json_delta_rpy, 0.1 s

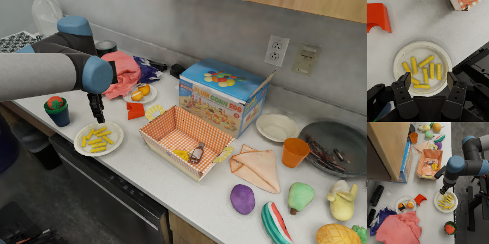R 450 176 147, 0 0 -100, -63 -78 0, 60. Camera 105 -404 672, 60 43 -68, 58 -82 0

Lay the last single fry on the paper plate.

{"done": true}
